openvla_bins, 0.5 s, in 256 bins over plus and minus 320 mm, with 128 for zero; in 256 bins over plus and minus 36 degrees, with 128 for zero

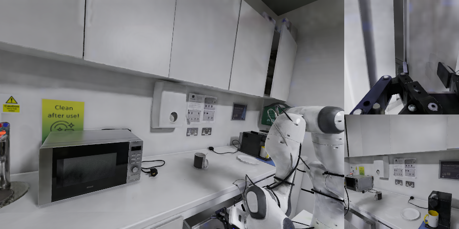R 215 542 686, -48 50 73, 23 87 -44, 50. Camera 489, 10 -99 -9

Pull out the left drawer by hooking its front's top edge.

140 131 109 128 128 128 145
